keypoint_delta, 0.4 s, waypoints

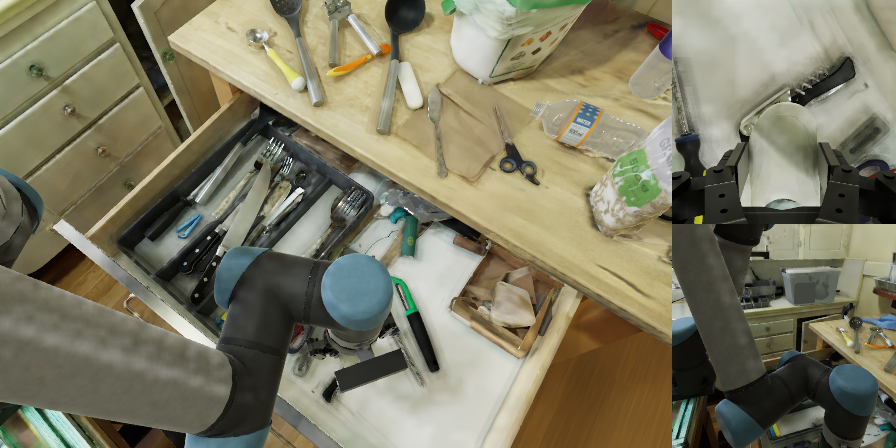R 27 720 144, 0 100 0, -95 0 -32, 45. Camera 612, 0 89 45, 100 -1 0

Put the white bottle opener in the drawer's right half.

R566528423457500496544500503
